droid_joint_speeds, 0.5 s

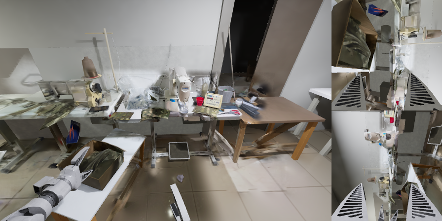R joints -108 -12 -25 -117 78 10 29, 310 2 115, 94 35 0, 0 0 -100, 119. L joints 86 17 -26 -113 -117 16 13, 506 431 84, 95 0 -31, 31 0 95, 119. Base. Camera 42 23 646, 86 1 -50, 1 -100 -1

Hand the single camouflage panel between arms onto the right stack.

[0.00, 0.00, 0.00, 0.00, 0.00, 0.00, 0.00, 0.01, 0.00, 0.00, 0.00, 0.00, 0.00, 0.00, 0.00, 0.00, 0.051, -0.001, 0.006]
